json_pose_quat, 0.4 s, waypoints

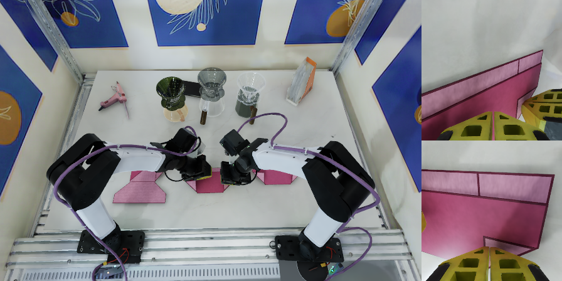R 210 -52 15, -3 34 -94, 4 -94 -34, 0. L 233 9 22, 3 -65 -76, 3 -76 65, 0. Camera -124 -14 851, 52 2 -86, 3 -100 -1
{"right": {"position": [0.210, -0.052, 0.015], "rotation": [0.172, -0.985, -0.021, 0.009], "gripper": 0.000}, "left": {"position": [0.233, 0.009, 0.022], "rotation": [0.346, 0.938, 0.021, 0.008], "gripper": 0.000}}

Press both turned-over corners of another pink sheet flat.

{"right": {"position": [0.205, -0.057, 0.007], "rotation": [0.169, -0.985, -0.024, 0.011]}, "left": {"position": [0.216, 0.044, 0.043], "rotation": [0.276, 0.961, 0.028, 0.002]}}
